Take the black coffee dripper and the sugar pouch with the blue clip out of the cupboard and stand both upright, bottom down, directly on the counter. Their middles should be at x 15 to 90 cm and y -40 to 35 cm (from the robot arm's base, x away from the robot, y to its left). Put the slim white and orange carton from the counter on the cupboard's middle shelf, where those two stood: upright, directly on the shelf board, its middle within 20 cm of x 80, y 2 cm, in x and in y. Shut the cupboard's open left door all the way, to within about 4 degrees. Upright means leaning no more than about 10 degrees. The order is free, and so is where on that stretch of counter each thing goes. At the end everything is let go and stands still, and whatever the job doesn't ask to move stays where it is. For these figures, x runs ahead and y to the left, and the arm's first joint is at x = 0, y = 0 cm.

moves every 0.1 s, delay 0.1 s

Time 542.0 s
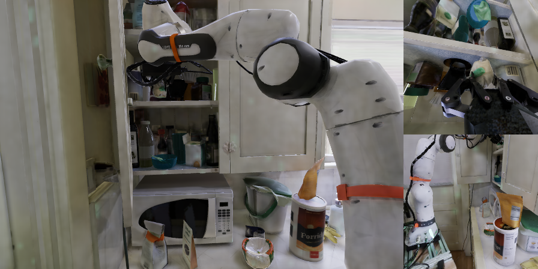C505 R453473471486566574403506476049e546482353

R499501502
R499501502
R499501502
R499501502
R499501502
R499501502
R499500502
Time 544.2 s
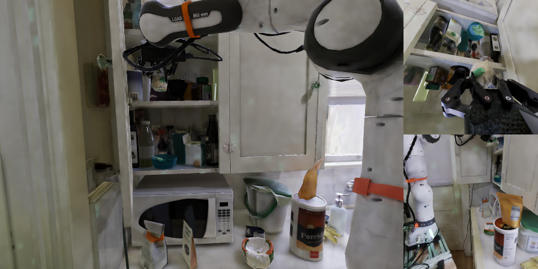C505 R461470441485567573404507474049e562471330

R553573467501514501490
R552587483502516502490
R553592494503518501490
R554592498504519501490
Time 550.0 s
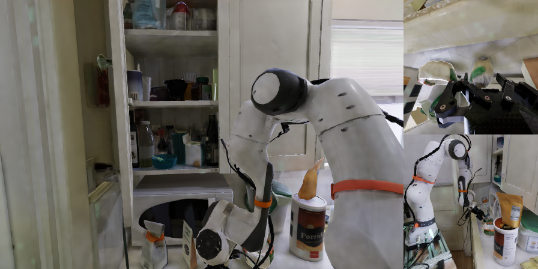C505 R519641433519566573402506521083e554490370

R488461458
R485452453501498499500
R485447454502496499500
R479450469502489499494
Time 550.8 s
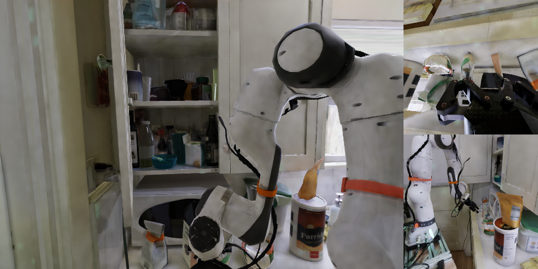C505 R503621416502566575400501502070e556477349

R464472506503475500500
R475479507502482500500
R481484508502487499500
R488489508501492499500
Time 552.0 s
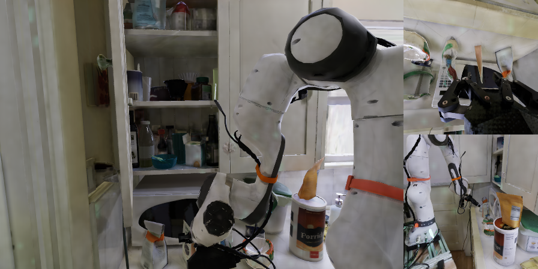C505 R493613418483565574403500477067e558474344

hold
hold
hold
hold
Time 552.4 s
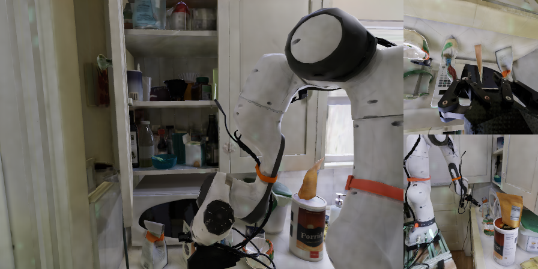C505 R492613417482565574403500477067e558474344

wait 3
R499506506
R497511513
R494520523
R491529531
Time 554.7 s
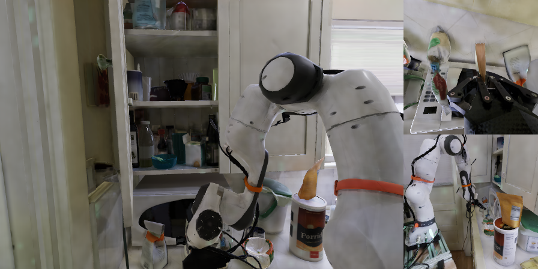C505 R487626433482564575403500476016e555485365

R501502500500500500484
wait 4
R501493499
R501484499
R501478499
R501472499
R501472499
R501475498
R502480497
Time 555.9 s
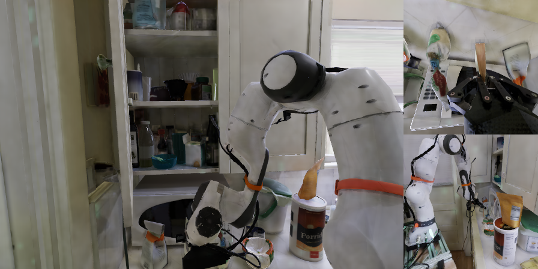C505 R487623434482564575403500477016e556484364

R503484496
R503486495
R503486495
R503486496
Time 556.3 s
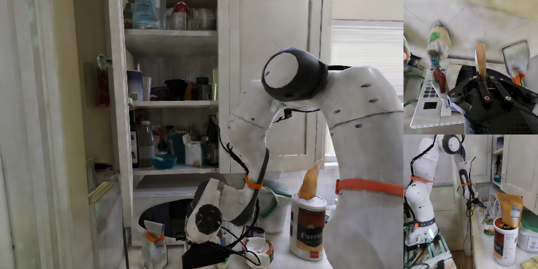C505 R487622433482565574403500477016e556483362

R503488497
R503492498
R502497499
hold
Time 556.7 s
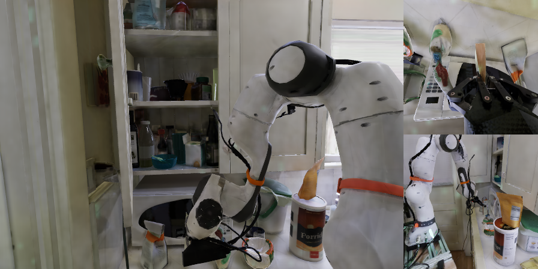C505 R488618433482564575403500477016e557481359

R500503500
R499503501
R498503501
R498502501
R498502501
R498502501
R498502501
R498502501
R498492501
R498482500
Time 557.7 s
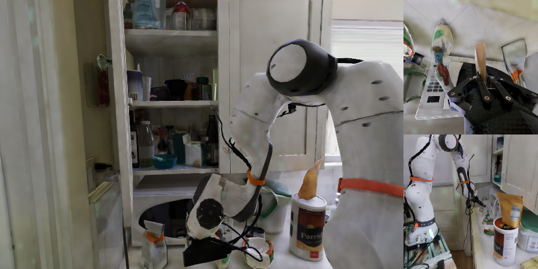C505 R488618432482564575403500477016e557480358

R499455498
R500430496
R500407496
R500394494503499500490
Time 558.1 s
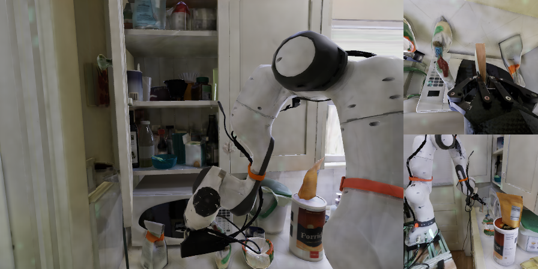C505 R486609432483567573403499478016e559477352

R500394493504499500490
R501400492504499499490
R502410492504499499490
R501418494504499499490
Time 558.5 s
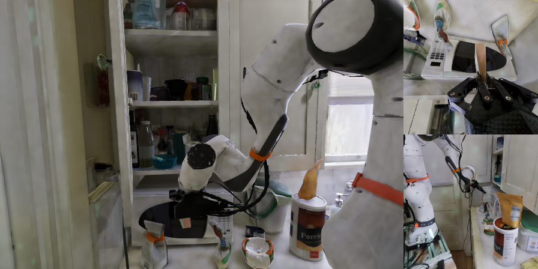C505 R482580432481566573403498477016e564470331

R500421495504499499490
R497421495503499499490
R493416494503498499490
R491412494503498499490
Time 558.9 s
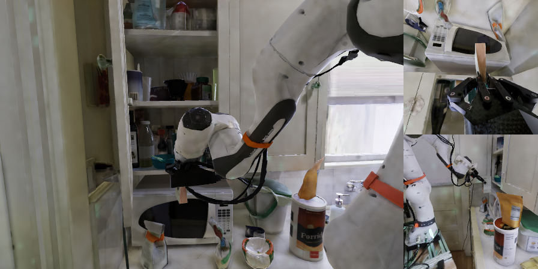C505 R478553432480564574403498475016e569469315

R490408496503499499490
R488408498503500498490
R487409499502500498490
R486411500502500498490
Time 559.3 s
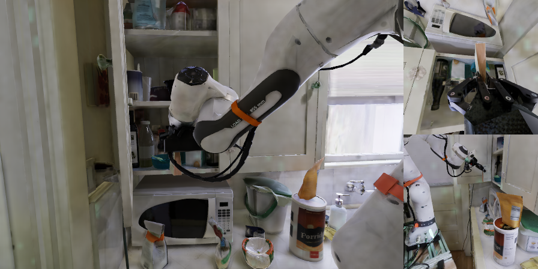C505 R474525432478561576404498474016e575469308

R485412501501499498490
R484412502501499499490
R484412503501499499490
R482413504501499499490
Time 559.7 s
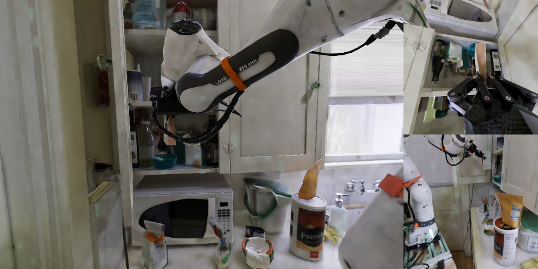C505 R469496431476557578404498472016e577469309

R480415506500498498490
R478416508499498498490
R476422514499498499490
R475427519
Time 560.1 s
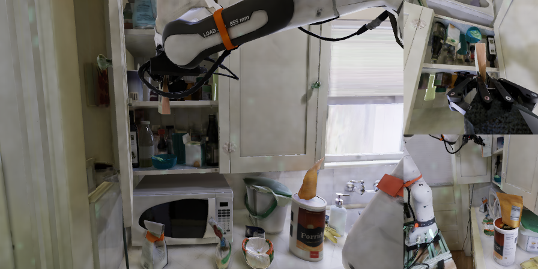C505 R465468430474554580405499470016e575469313

R473448535498499499490
R470466549
R469488565497500498490
R469501575497500498490
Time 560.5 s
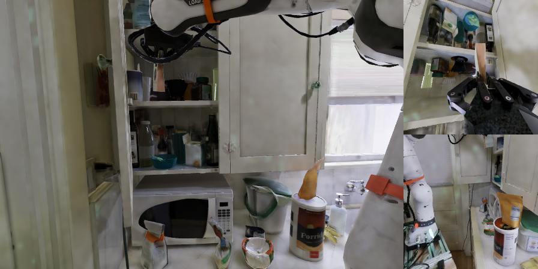C505 R459453439473554580405499468016e566470326

R471508580
R474509582
R479508571
R483508560
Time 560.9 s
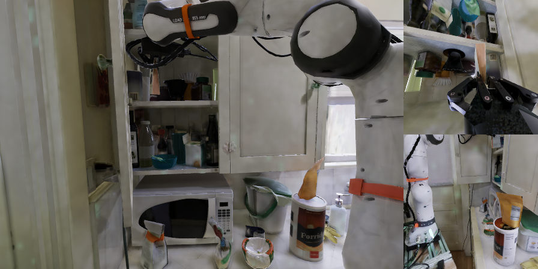C505 R451456459472555578406499467016e555475342

R487510543
R490513529
R493515517
R496517510500502498490
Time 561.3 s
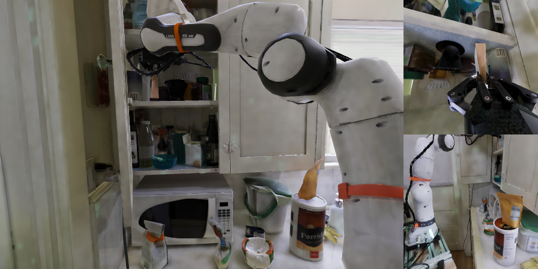C505 R447458470471556578406498467016e548481352

R498513505501502497490
R499509503501502498490
R499508503501502498490
R499508503
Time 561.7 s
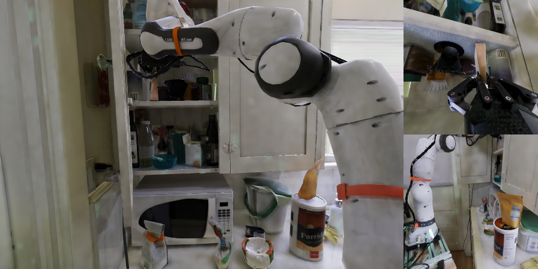C505 R447460470472556578406498467016e547481353

R500508503501502498490
R500508503501502498490
R499508503501502499538
R499506501500502500538
R499503500500501500537
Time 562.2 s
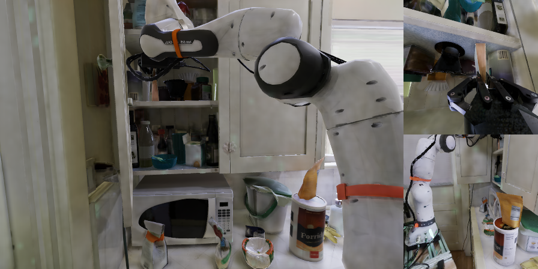C505 R447461471474556579405500468025e547482353

R499501499500501500528
R500500500500500500520
R501500500500500500511
hold
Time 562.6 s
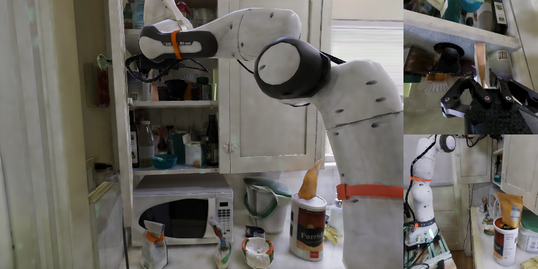C505 R446462471474556579405500468054e547482353

hold
hold
hold
hold
hold
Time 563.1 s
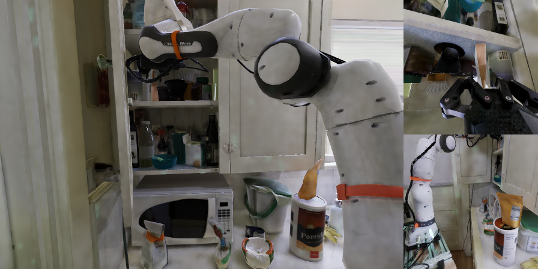C505 R447462471474556579405500469054e547482353

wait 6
R502495492
R504490485
R509480470
R513472456
R516473454499499498500
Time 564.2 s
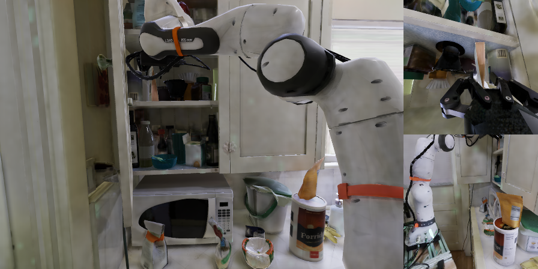C505 R447458468473554580405500468054e548480351

R519479456499499495500
R520492471501496490500
R519502484503493486500
R521512499505488480500
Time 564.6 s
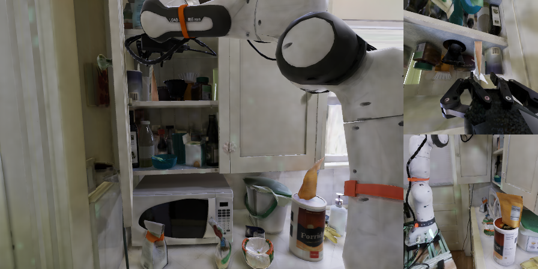C505 R452449457473553580407506465054e554475343

R523515509508485476500
R524515514510483474495
R524514515512482473495
R523513512512481473495
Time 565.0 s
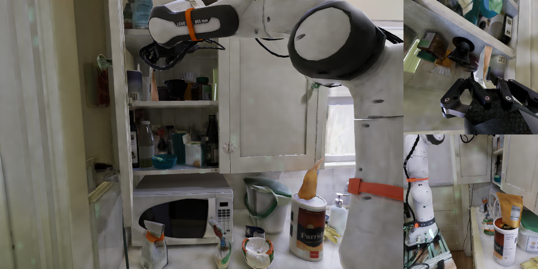C505 R458453461473551582417531454048e558473339

R523513510512481474500
R520511507510483476500
R517509505509485479500
R511506502507488484500
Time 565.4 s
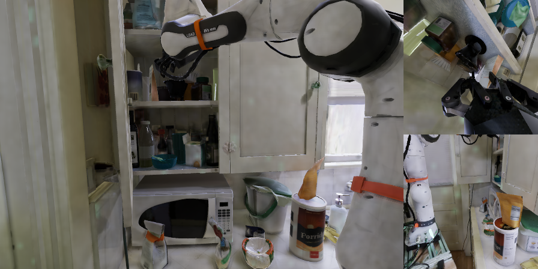C505 R465457466472549583435554446047e562471337

R507504500505491488500
R503501498503494493500
R500499497502496496500
R498498496501497497500
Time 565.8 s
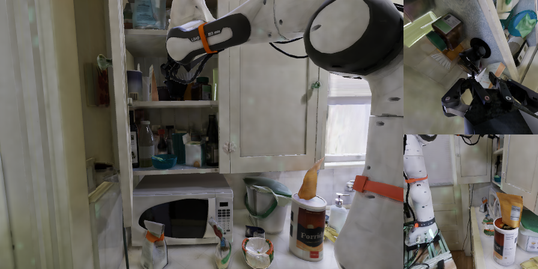C505 R467459467471548583443561445047e564471335

R498497497501497498500
R497497497
R497497498
R498497498
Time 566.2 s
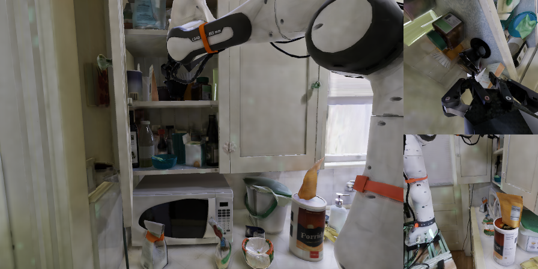C505 R467458466470548583445562444047e564471334

R498498499
R498499499
hold
hold
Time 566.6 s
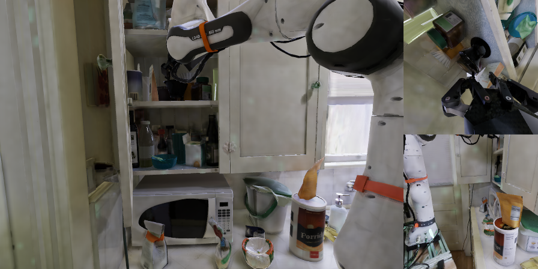C505 R466458466470548583446563444047e564471334

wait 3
R497504508
R495508516
R491514526
R487518535
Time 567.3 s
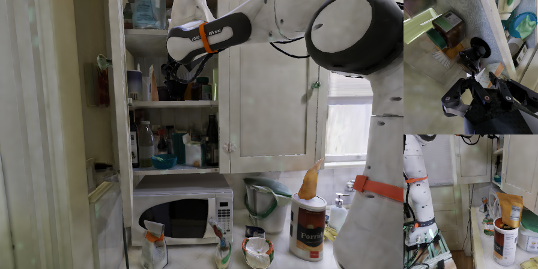C505 R466460468470548582446562444047e563471336

R484519540
R482518543
R483513540
R485509535
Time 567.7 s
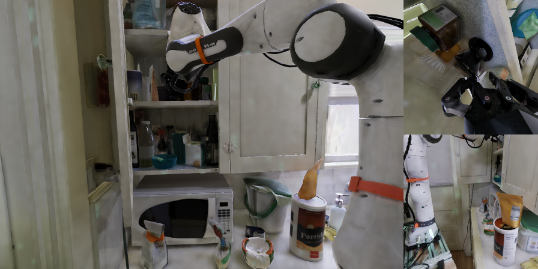C505 R463467477469549581446561442047e560473342

R489502525
R492498516
R494496510502501499460
R495496507502501499460
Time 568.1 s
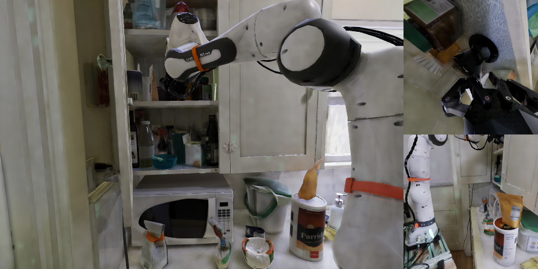C505 R461469482469549582446561443044e558475347

R495496506502501499460
R495498506502501499465
R495501505501501499474
R496502504500501500484
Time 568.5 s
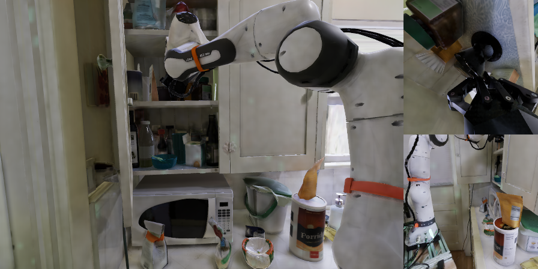C505 R461467482469547583446563444013e558476348

R497503502499501500489
R499503500499501500489
R500503499499501500489
R501503498
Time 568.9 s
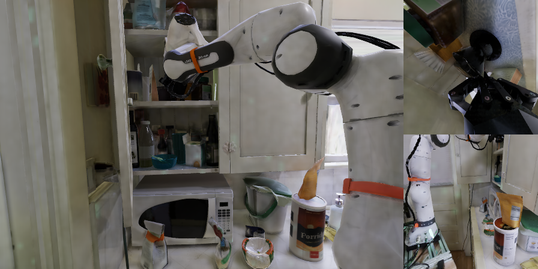C505 R460467484469547583446563444011e557476349

R501503498
R501503498
R501503498
R503496494
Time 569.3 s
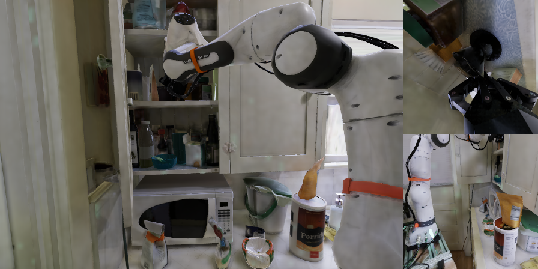C505 R460467483470547583446563444011e557476349

R504488490
R505483488
R506478486
R506479488
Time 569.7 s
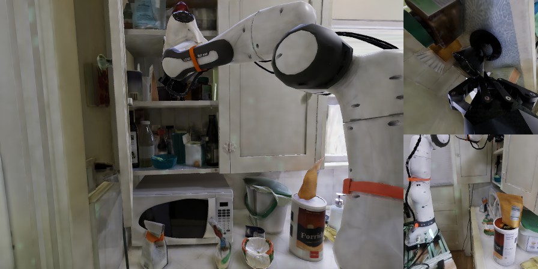C505 R460467482471548583446563444011e557476349

R505482491
R504487493
R503490495
R503490495
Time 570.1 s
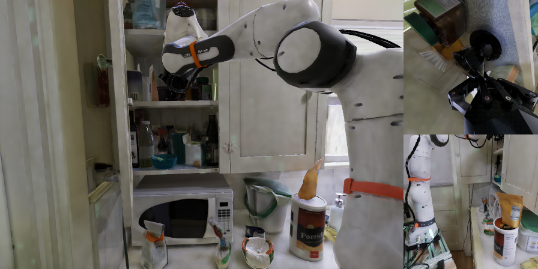C505 R461464481471548583446563445011e557476348

R503490495
R503491496
R503493497
R502497499
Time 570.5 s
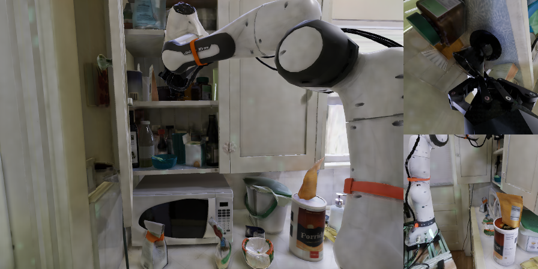C505 R461462480470548583445562444011e557476347

hold
R501502501
R500502501
R500502501
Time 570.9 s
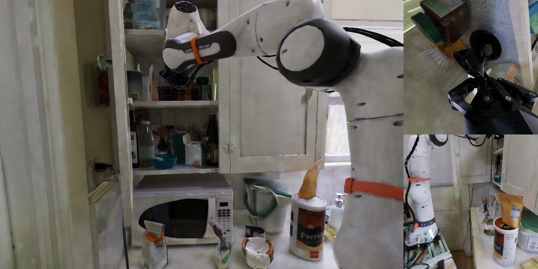C505 R461461479470548583446563444011e558475347

R499502500
hold
hold
hold
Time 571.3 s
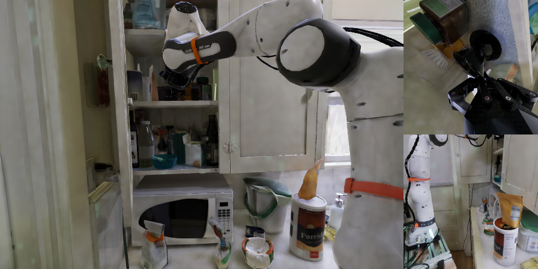C505 R461462479470548583446563444011e558475347

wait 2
R499499491
R499499481
R498498456499500500490
R499497435
R500497416497502501490
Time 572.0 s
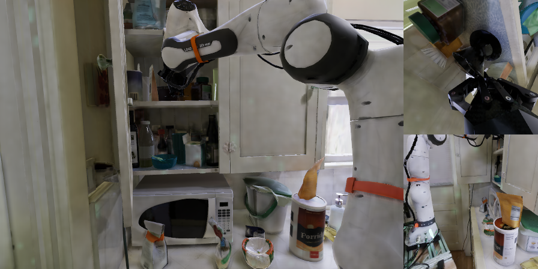C505 R459461472468548582447563443011e560473341

R503499406497502501490
R507504404496503500490
R510509407496504500490
R513523423496505500490
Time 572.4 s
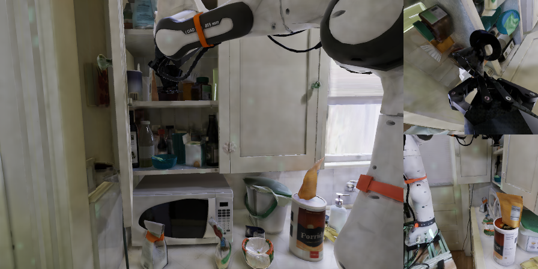C505 R457460445467550580448562441011e566470325

R515535439497505500490
R519557461498505500490
R521572476499506501490
R520581487501505501490
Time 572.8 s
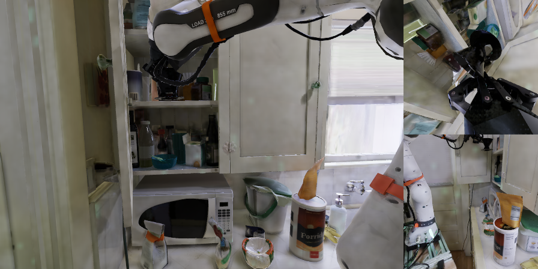C505 R460474429471553579447560440011e573469313

R520585491502505502490
R520584492502505502490
R520581492503505502490
R518578491503505502490
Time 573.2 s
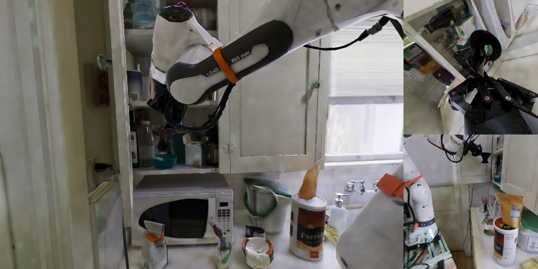C505 R464503428474554580445560442011e575470307

R517576490503504503490
R515575490503504503490e484505481
R514575491503504503490e478505484
R513573492504504503490
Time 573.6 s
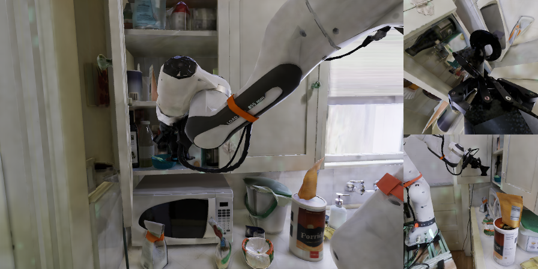C505 R468527425477555581443560443011e573470304

R512570493504503503490
R509565494503503503490
R506561495503502503490
R500561497502502504490
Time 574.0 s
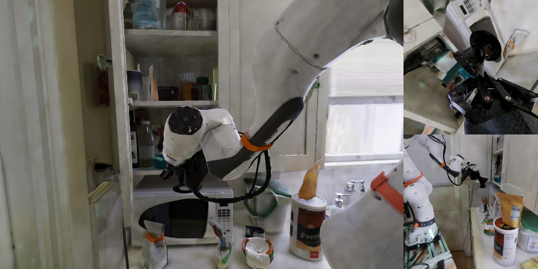C505 R476556422482554582442562447011e563471304

R496562498502501505490
R493566502502501505490
R490570505502501505490
R484571507501501506490
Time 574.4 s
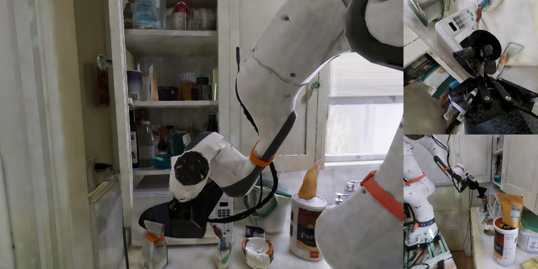C505 R481580420485552584442564450011e559472316

R480572509500500507490
R476577511499500508490
R475583513498500508490
R474583512497500508490e495559624
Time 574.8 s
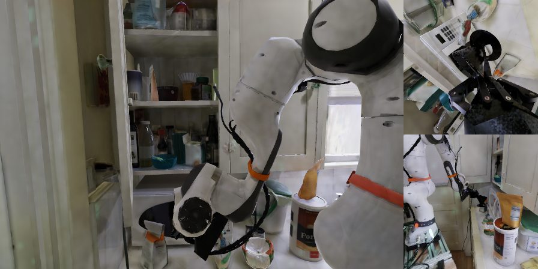C505 R483602421485551585442565451011e559476345

R473581512497500507490e486565604
R474565513499500506490
R475549513501500506490
R476532513502500505490
